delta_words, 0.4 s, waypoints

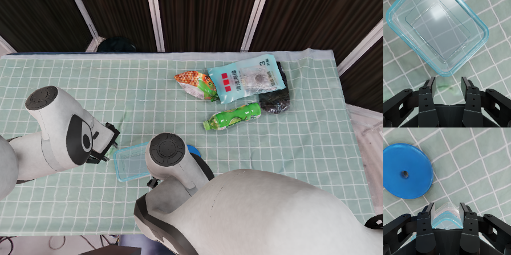R -83 769 154, -13 99 7, -47 0 -88, 40. L -258 766 216, 13 99 -7, -47 0 -88, 40. Camera 842, 2 93 37, 100 -2 0

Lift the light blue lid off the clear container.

R left 13 away 7 tipaway 0 close 1 L right 12 down 3 near 2 tipaway 0 close 1
